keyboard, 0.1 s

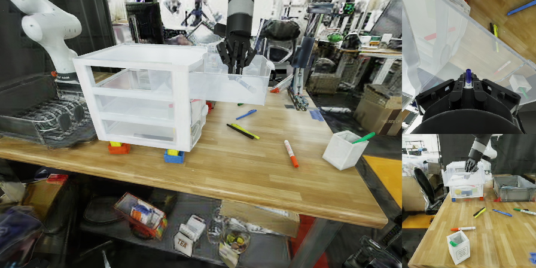R 105 170 592, -5 89 -45, 92 21 32, 14. Camera 423, 1 55 84, 100 -1 0

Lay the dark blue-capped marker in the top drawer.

> z20
